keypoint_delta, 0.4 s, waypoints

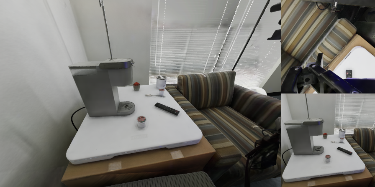R 440 10 299, 3 100 -8, -69 -4 -73, 89. Camera 375, -1 50 86, 100 2 0

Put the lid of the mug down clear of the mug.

R446540590497497502483505542
